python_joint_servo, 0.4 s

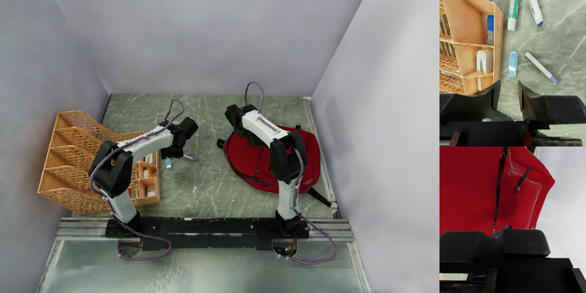R joints 28 115 93 -75 44 28, 338 -246 127, 25 -66 -71, -6 -74 67, 0. L joints -36 102 72 -56 -32 -47, 294 182 82, 35 37 -86, 30 -91 -28, 40. Camera -185 -18 960, 52 -2 -85, 0 -100 3
right.servo_j([0.486, 2.010, 1.630, -1.304, 0.769, 0.491])
right.gripper.move(0.000)
left.servo_j([-0.621, 1.772, 1.263, -0.972, -0.551, -0.823])
left.gripper.move(0.040)

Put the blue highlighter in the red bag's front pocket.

right.servo_j([0.424, 1.976, 1.448, -1.081, 0.771, 0.396])
left.servo_j([-0.626, 1.784, 1.079, -0.779, -0.556, -0.845])
left.gripper.move(0.041)
